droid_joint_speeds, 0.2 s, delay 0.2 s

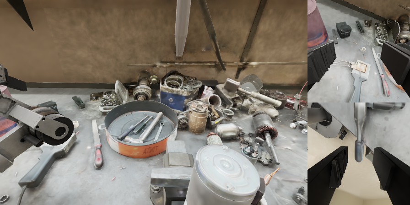R joints 67 15 -35 -107 123 105 17, 381 -444 62, -31 -8 -95, 60 -79 -13, 40. L joints -35 94 -106 -111 63 148 24, 596 419 264, 78 1 -62, 20 -95 24, 72. Base. Camera 207 4 441, 87 -2 -49, -2 -100 1

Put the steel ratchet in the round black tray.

[-0.12, -0.08, -0.12, -0.16, -0.14, -0.24, 0.01, 0.45, 0.00, 0.00, 0.00, 0.00, 0.00, 0.00, 0.00, 0.00, 0.000, 0.000, 0.00]
